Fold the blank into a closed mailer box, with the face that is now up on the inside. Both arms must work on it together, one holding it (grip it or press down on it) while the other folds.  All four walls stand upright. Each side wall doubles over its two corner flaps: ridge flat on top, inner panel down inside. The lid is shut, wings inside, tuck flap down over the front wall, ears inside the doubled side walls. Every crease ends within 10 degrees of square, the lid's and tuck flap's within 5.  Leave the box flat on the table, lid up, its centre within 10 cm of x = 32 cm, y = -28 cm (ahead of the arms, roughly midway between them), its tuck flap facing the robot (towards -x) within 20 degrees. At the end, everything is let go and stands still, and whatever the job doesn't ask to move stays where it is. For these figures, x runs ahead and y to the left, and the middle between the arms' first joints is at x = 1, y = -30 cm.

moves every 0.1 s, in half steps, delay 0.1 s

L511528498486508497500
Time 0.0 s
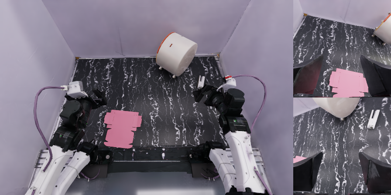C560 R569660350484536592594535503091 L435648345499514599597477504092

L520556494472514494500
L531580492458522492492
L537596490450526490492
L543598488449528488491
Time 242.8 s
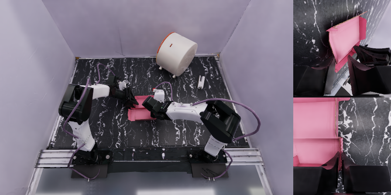C560 R511709346496579561600503503006 L483706359576564510563423509030

L499476524513496506500
L499476524513496506500
L499476524513496506500
L500476522512498504500
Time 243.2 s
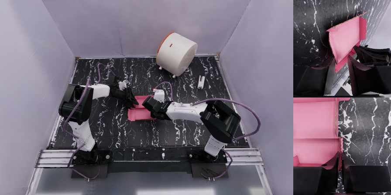C560 R511709346496579561600503503006 L483705359575565512564424508030

L499480517508498502500
L498490508
hold
L498506494
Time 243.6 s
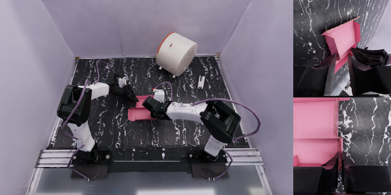C560 R511709346496579561600503503006 L483702362575565516565424505030

L499506496
L499506496
L499504496
L499504496
L499504496
L498504497
L498504497
L501504497
L499504498
L499504498
L499504498
L499504498
L499504498
L499504498
L499504498
L486502497
L471502496500502500500
L460502493
L454500492
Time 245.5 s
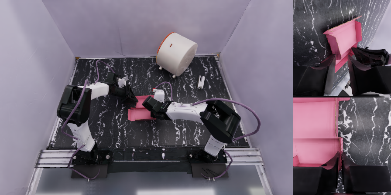C560 R511709346496579561600503503006 L480703362574566515565425506030

L467498491504504514493
L482496491507504529493
L489496495512500543487
L492490503517498551491
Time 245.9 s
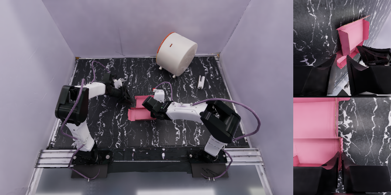C560 R511709346496579561600503503006 L475705360568572514572431509022

L490486514522494555488
L484486520523492557493
L480488521522488558487
L478488522520486559491
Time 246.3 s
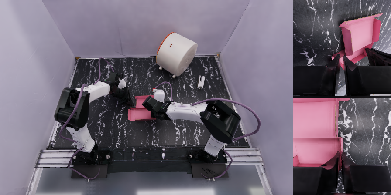C560 R511709346496579561600503503006 L476706359549585519587450503004

L483496521516486542500
L486500522513488527500
L487504521512490514500
L491502518509492511500
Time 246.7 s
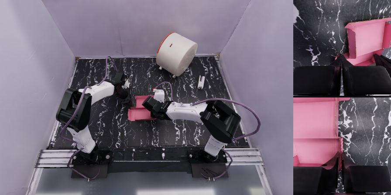C560 R511709346496579561600503503006 L474708359534591523593464504000

L496504515509494506500
L499510513508494504500
L501516509507496503500
L504518509507496503500
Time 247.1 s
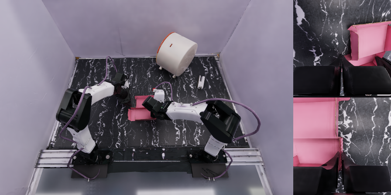C560 R511709346496579561600503503006 L474709360532591524594466504000

L504514509507496503500
L503510512505496504500
L502508511505496504500
L501508512505496504500
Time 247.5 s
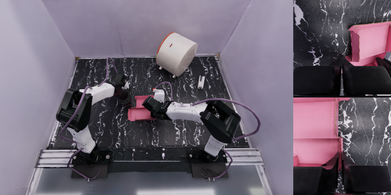C560 R511709346496579561600503503006 L474710360533591525594465504000

L501508512505498504500
L501508509505498504500
L500508507
L501504504
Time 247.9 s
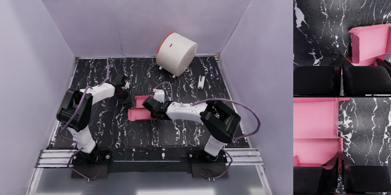C560 R511709346496579561600503503006 L474710361532591527594466504000

hold
hold
hold
hold
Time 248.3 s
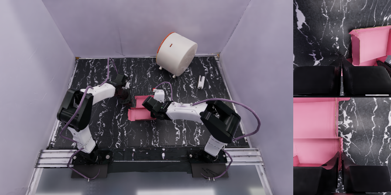C560 R511709346496579561600503503006 L474711361531591528594467504000

hold
L502500484
L504500471
L506500465
L508488473
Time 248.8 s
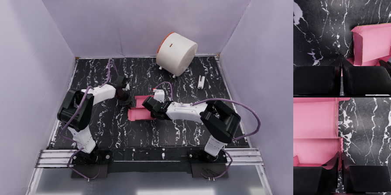C560 R511709346496579561600503503006 L474713358530592526595468505000

L509482477
L507482478
L509484474
L513484472
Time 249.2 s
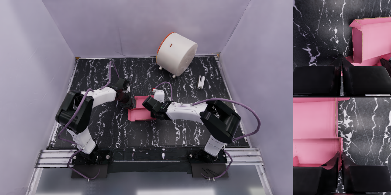C560 R511709345496580560600503503006 L475713356530591528595468504000

L513484469
L512486471
L507486474
L502488474
